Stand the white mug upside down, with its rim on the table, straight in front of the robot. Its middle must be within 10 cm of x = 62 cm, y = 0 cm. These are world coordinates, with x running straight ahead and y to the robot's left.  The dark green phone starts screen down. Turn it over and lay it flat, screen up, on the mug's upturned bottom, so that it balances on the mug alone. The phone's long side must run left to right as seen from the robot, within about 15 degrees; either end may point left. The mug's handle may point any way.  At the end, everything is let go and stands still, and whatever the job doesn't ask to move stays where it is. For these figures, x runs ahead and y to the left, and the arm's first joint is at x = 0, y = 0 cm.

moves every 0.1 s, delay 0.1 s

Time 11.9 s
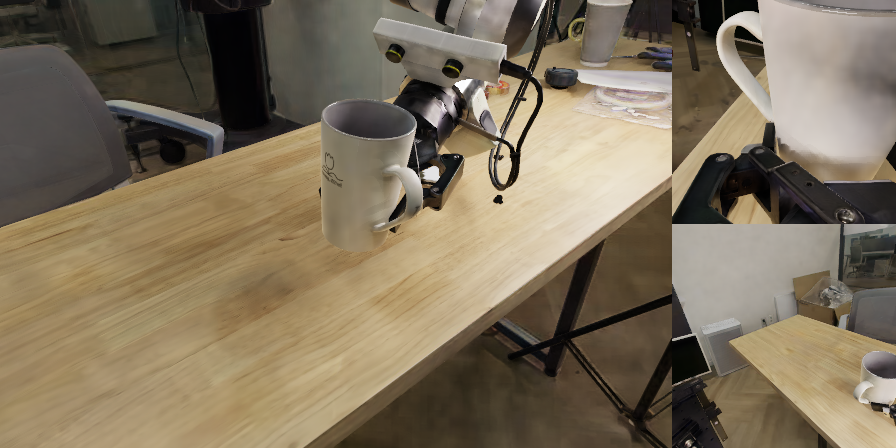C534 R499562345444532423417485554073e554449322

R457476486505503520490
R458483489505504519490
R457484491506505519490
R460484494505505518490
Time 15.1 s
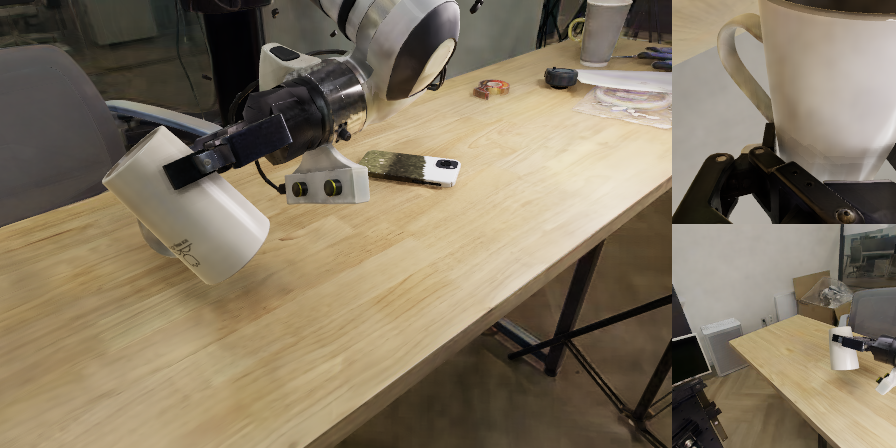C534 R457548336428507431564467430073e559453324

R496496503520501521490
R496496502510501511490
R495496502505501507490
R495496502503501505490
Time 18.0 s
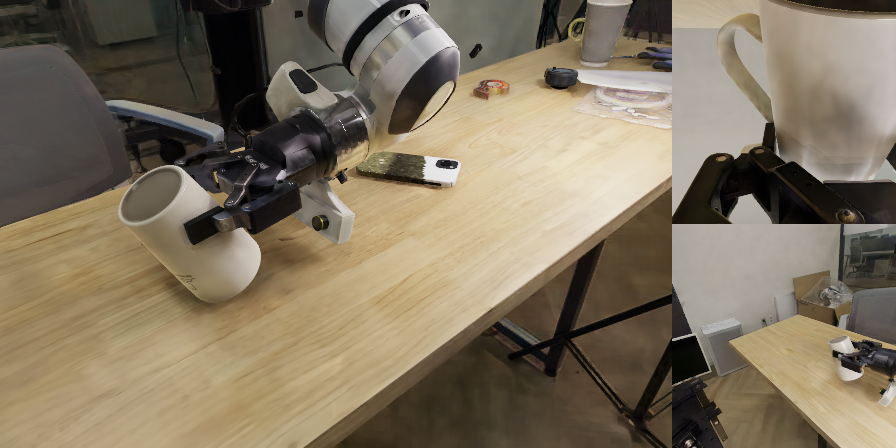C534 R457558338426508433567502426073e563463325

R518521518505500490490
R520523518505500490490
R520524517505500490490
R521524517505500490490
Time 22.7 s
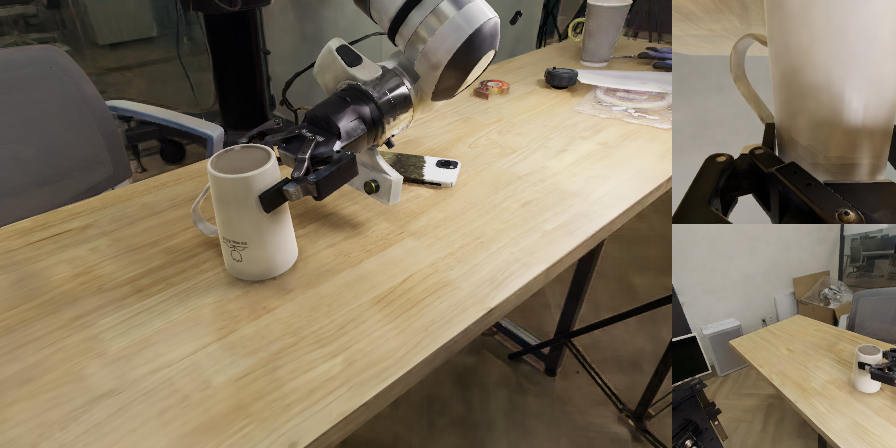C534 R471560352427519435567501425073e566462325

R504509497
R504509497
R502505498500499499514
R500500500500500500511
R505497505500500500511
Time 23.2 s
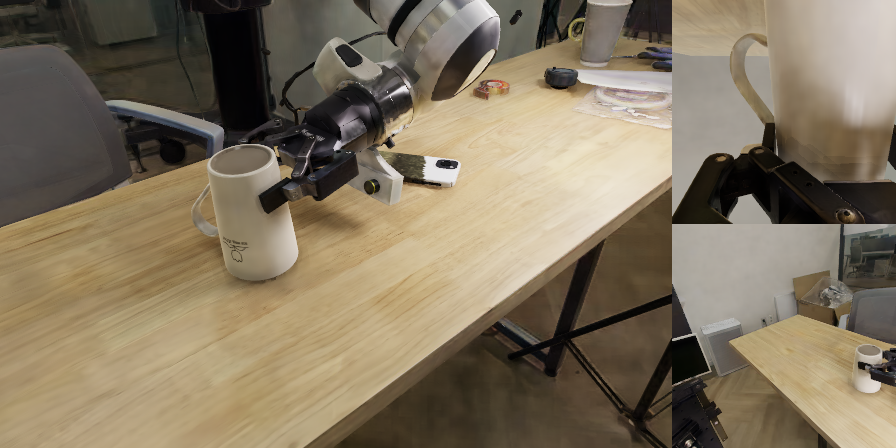C534 R471561352427519435567501425076e567462325

R510491510500500501507
R517482519
R524474527
R526471529498500503500
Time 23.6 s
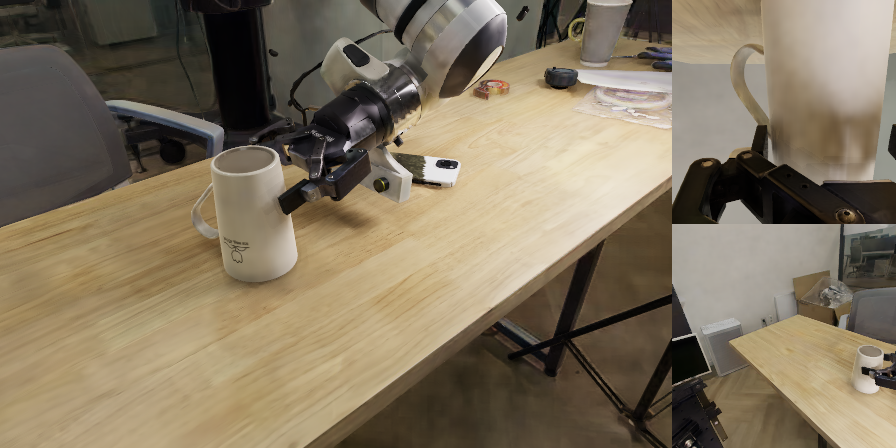C534 R474562353427522435567501425085e567462325

R528469531495504502500
R529469531493507501500
R525472527492508501500
R521472524489513500500
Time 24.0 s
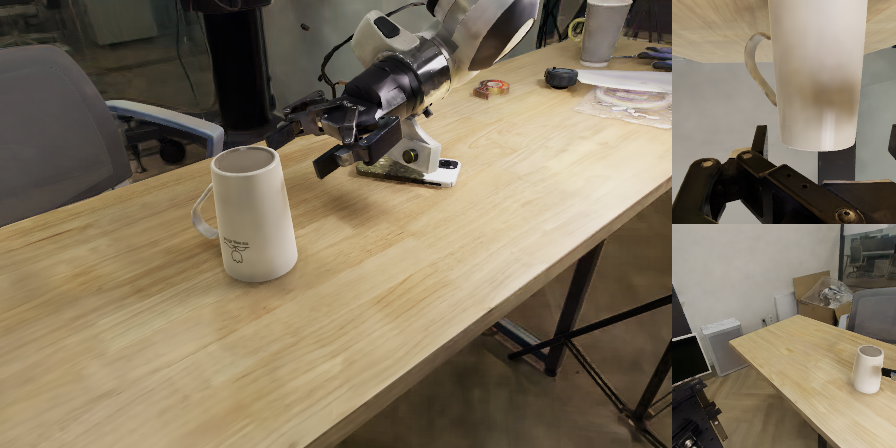C534 R484556363425523438564499423085e572459325

R516473521487518499500
R508477513470520487500
R502482507454519475500
R496485502441518467500
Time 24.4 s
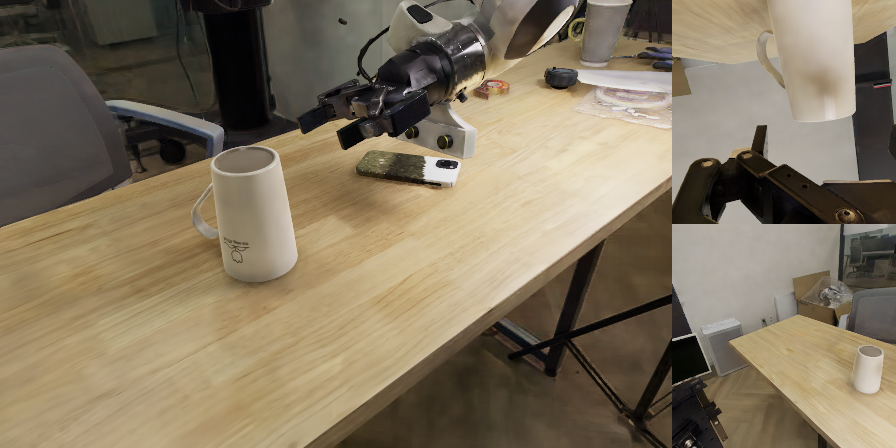C534 R490553369418521446550479416085e577455325

R492486501436517463500
R490487501433517462500
R491486501432516462500
R492485501431516462500
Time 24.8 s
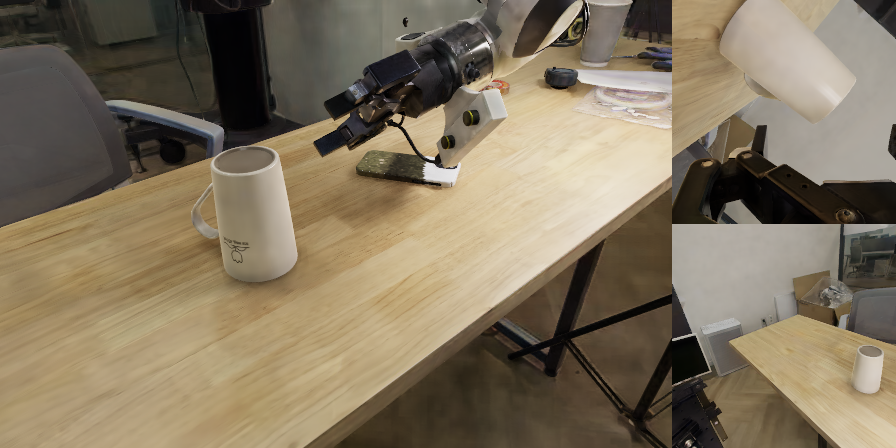C534 R491553369417521448521426436085e575452325

R493485501431517462500
R493485501430517462500
R493485501430517462500
R493485501434516465500
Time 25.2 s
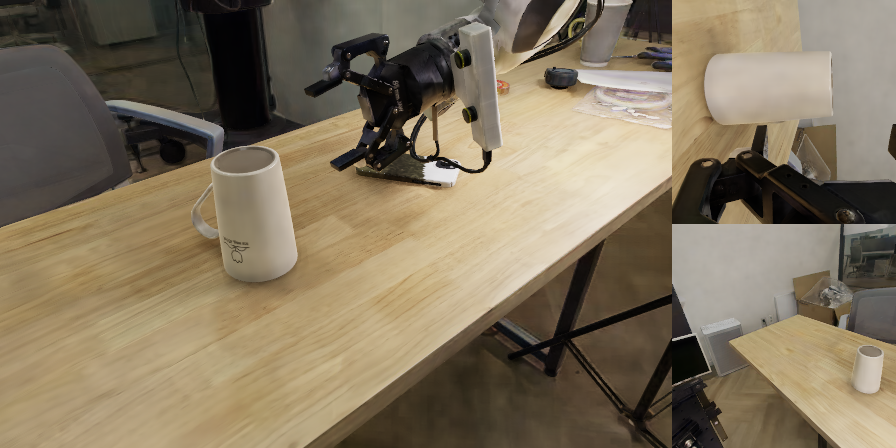C534 R491553369417522448471404505085e570450324

R492486501439515468500
R495487503453518478500
R498488506466521487500
R509491510475524492500
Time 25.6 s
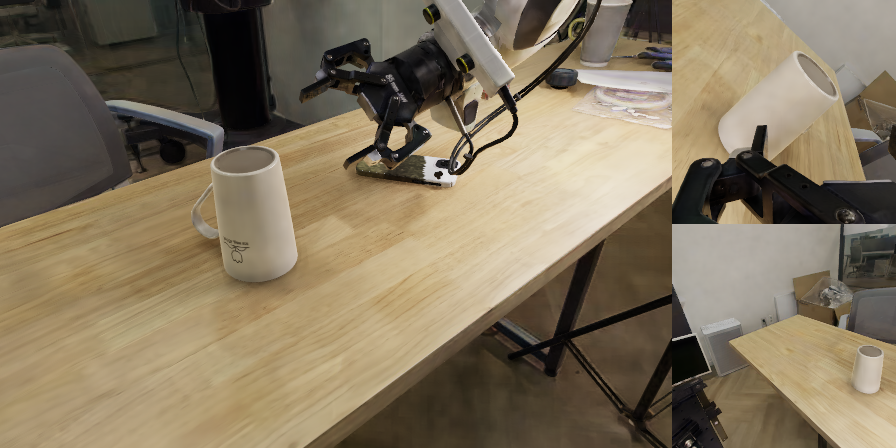C534 R491552369417522449449433554085e567449324

R519494515480525494500
R529495519482525495500
R533495522484524496500
R527494520487520498500
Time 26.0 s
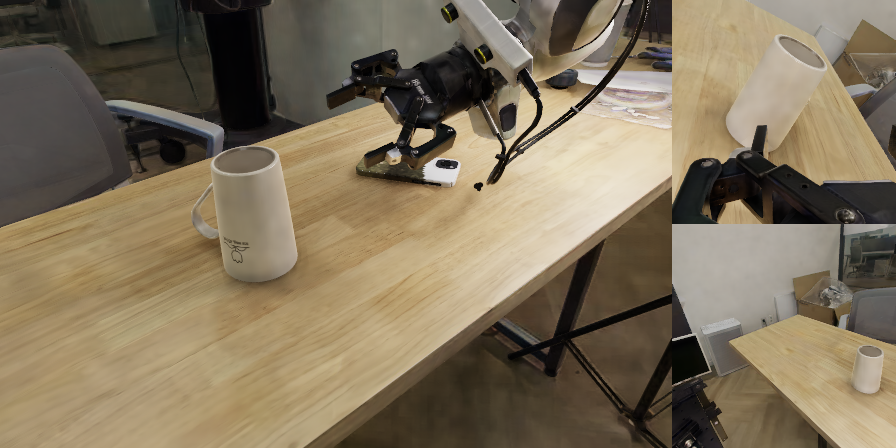C534 R497554373410523464457451576085e570444323

R526495521487520498500
R525496522487520498500
R520496520488518498500
R523496522488519498500
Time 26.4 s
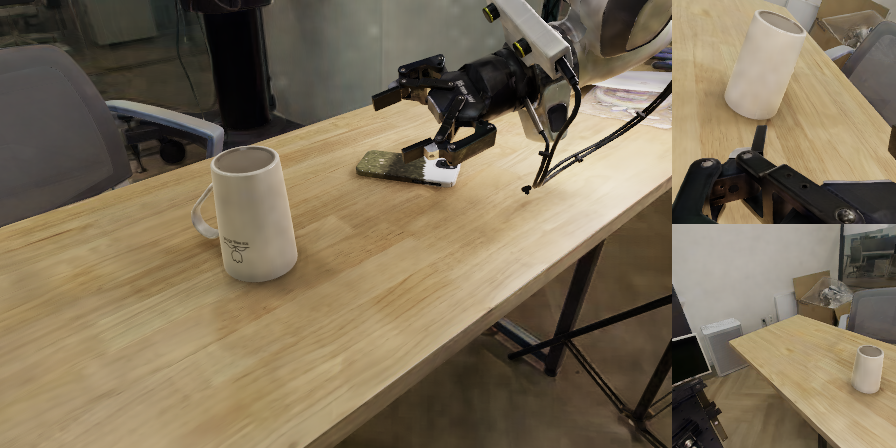C534 R511557379406527480471464589085e576441322

R526497524488520498500
R522496522489518499500
R525497523489519499500
R526498525488520499500
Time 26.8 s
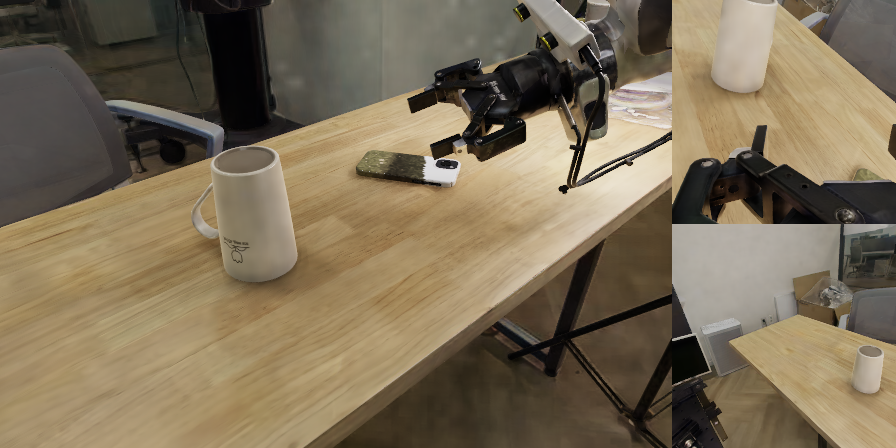C534 R520559384405531492483472595085e579439321

R522498523490518499500
R522497523489519499500
R520497522489519499500
R516496520490518500500
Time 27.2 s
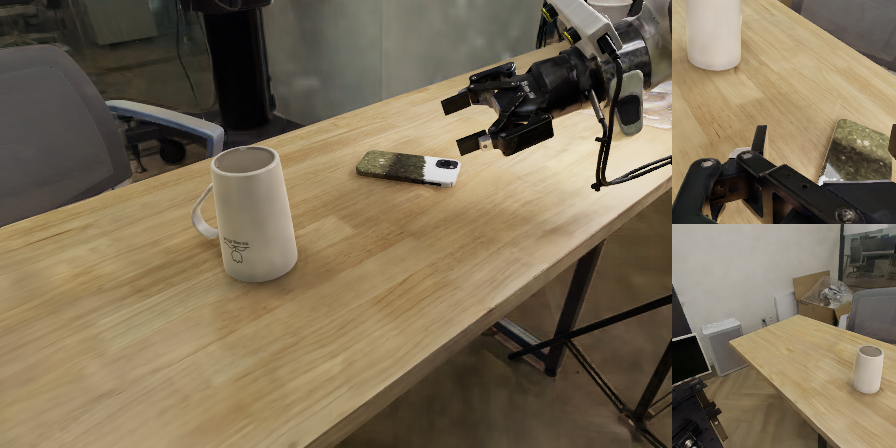C534 R531561390407537506499483598085e582437320

R511499517490518500500
R506501514490518500500
R502502512490517500500
R498500509492514501500
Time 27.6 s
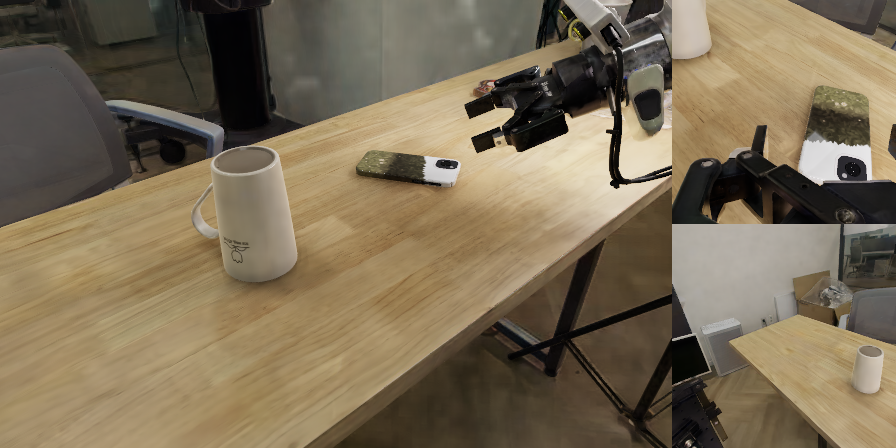C534 R538564394411543517514491599085e582435319

R493500508494511502500
R490500507495510502500
R487501507495509502500
R486502506495509502500
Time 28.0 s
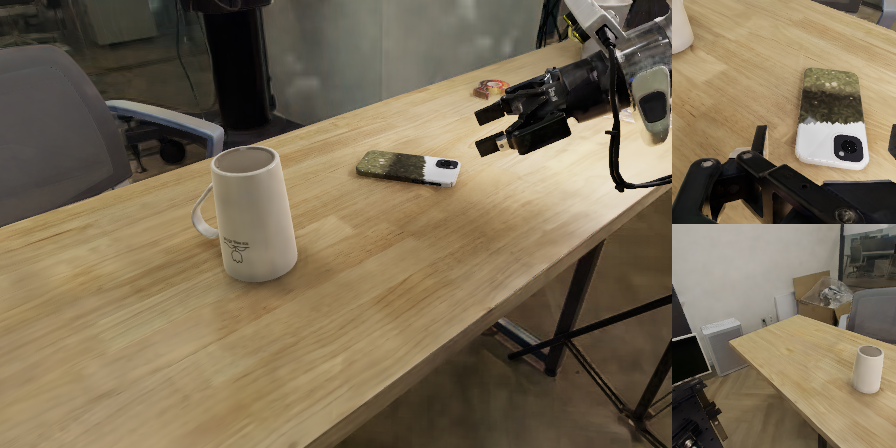C534 R541566394414547522522495597085e582433319

R486502507495509502500
R486500507496508503500
R486497507497506504500
R487494507498505505500
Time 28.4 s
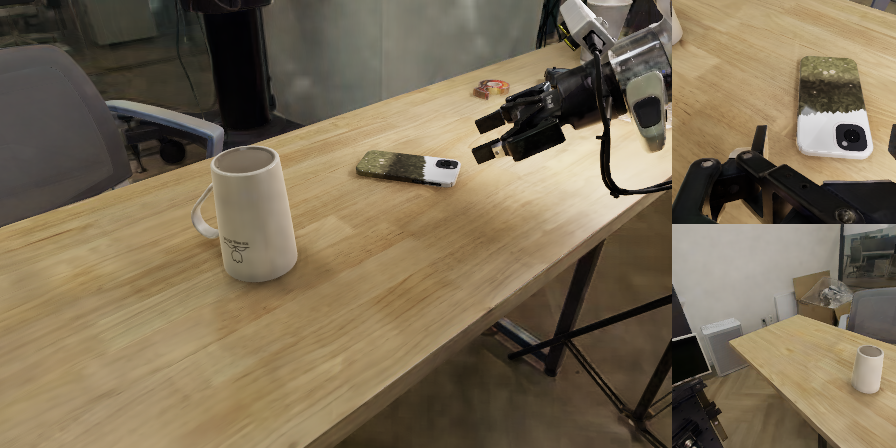C534 R541569394417550525528498596085e581433319

R487493507499504505500
R487493507499504505500
R487493507499504505500
R489494506499503504500
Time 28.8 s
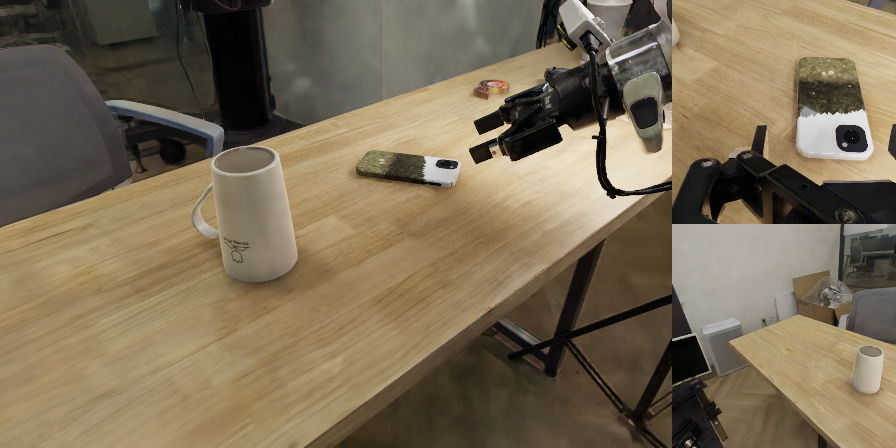C534 R540569395417549527530499595085e580433319

R492496504500502503500
R497497502
R500498501
hold
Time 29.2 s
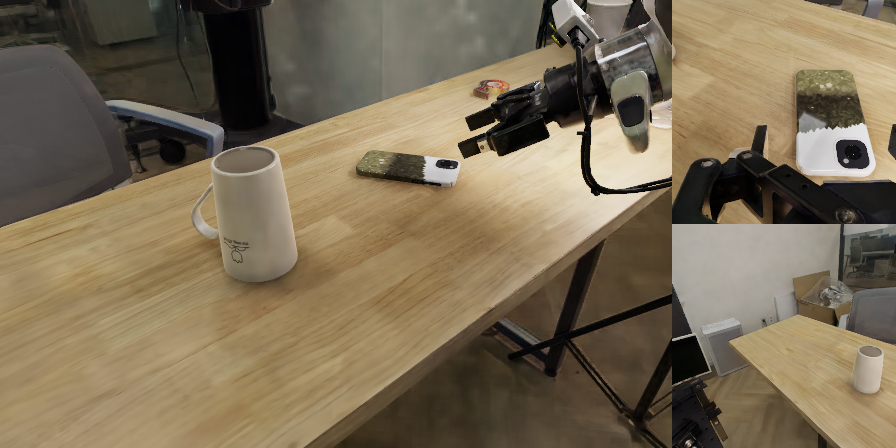C534 R537568396417547528532500595085e580433319

hold
hold
hold
hold
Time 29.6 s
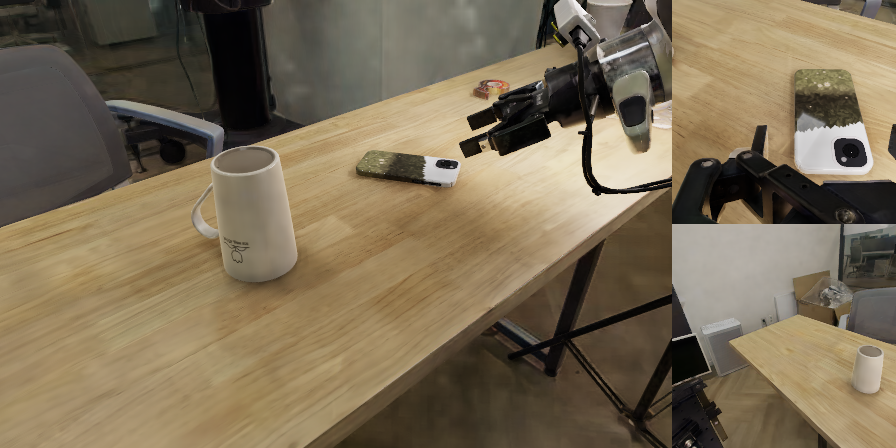C534 R538567396417547529533500595085e580433319

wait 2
R494507506
R488513514500502500500
R483521521
R482528525500504499500
R486529523500503498500
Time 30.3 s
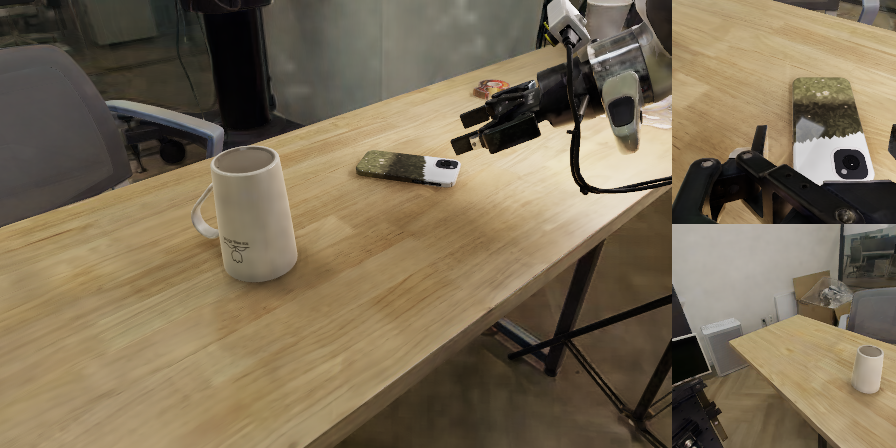C534 R534567398416546530534500594085e580435320

R489532519500502498500
R492532515
R494530514
R495529512
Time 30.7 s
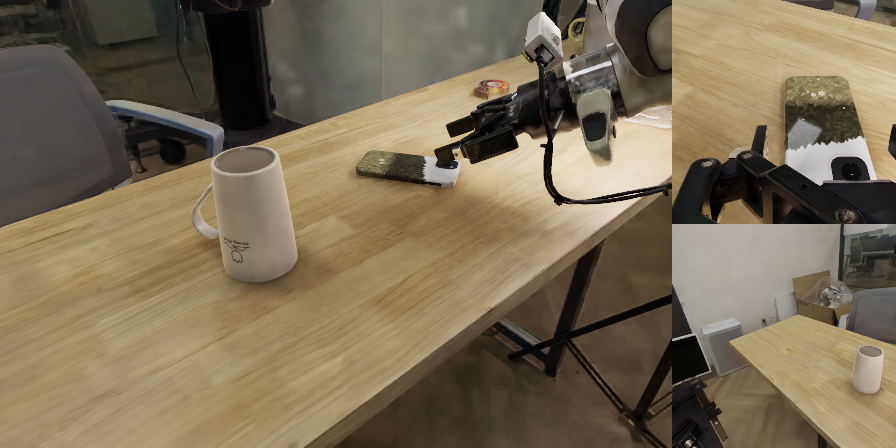C534 R531573401416545531535500594085e579440322

R496527510
R496526509
R497524509
R497523508
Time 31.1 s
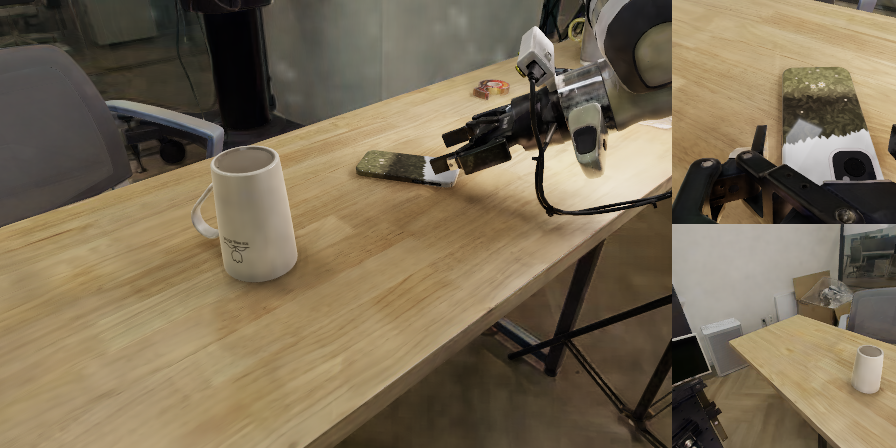C534 R530576402416545531535501594085e579444323

R497523506
R498522505
R498520505500501497500
R499517506500501497500
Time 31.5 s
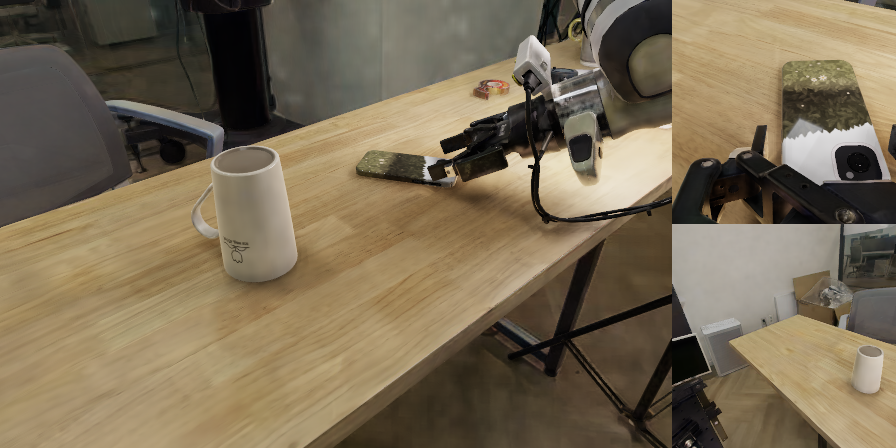C534 R530579402416545531536501593085e579446323

R499515506501500497500
R499514506501500497500
R499514506501500497500
R499514505501500497500
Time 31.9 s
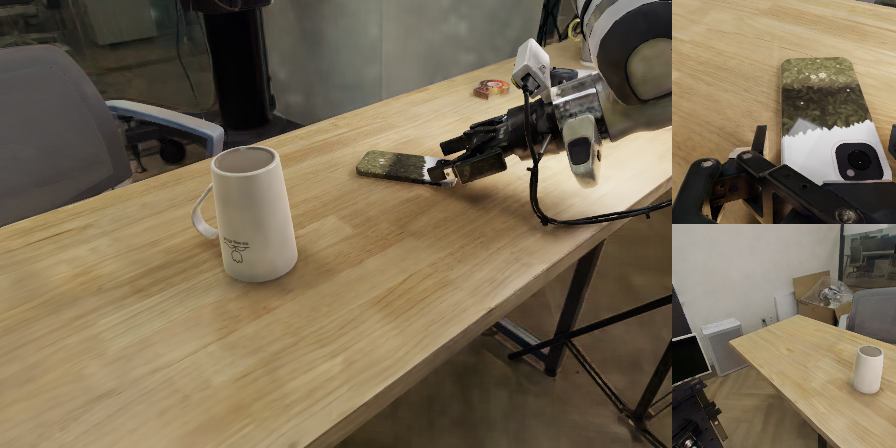C534 R530580403417545532536501593085e578447323

R498512504
R499509503
R500505502
R501502501
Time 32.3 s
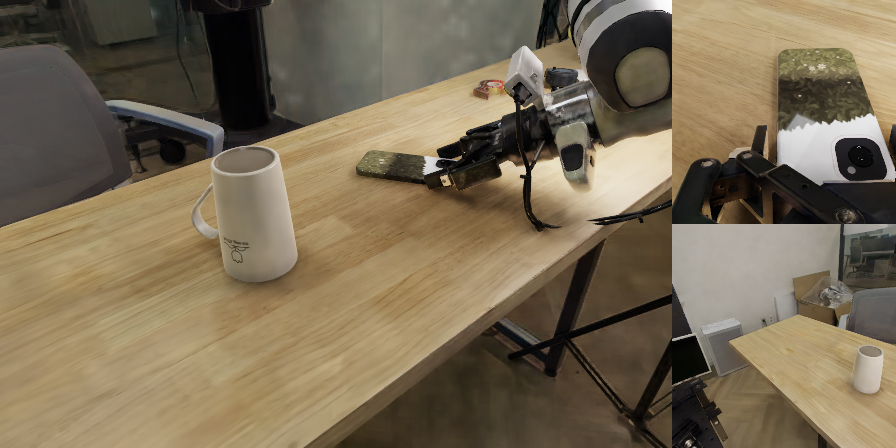C534 R529583404417547532536500593085e577449324

R502500500
R502500499
R502500499
R502500499
R502500499500500500460
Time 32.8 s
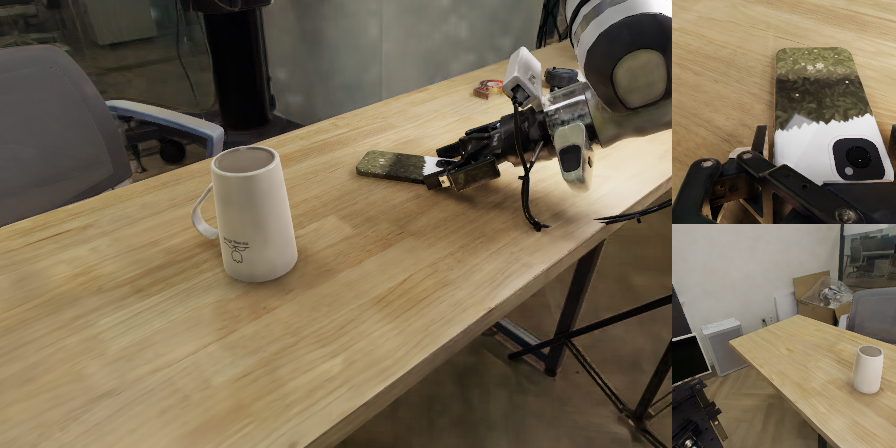C534 R529583404418547532536500593085e577450324

R502500499500500500460
R502500498499500500460
R501501498499500499460
R501501498499500499460
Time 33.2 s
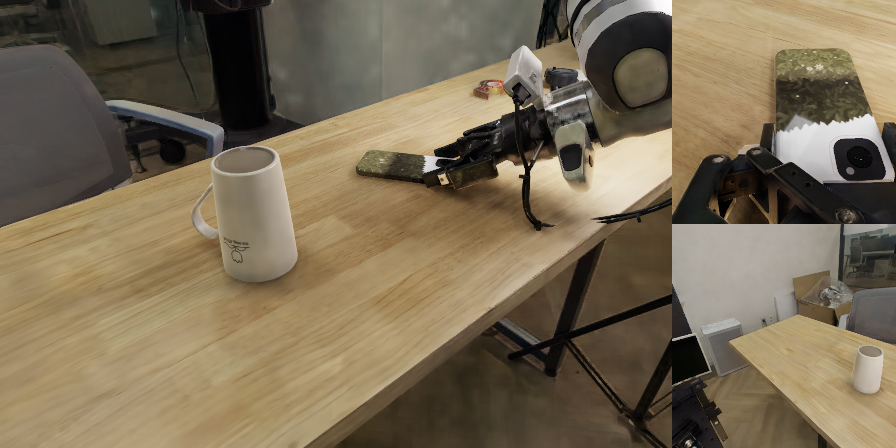C534 R529583404417546532536500593076e577450324

R501501498499500499460
R501501498
R501501498
R501501498
R501501498
R501501498
R501501498
R501501498
R501501498
R501501498
R501501498
R501501498
R501501498
R501494498
R501486497
R501469497503497501490
R501451497508494503490
R499434496514489506490
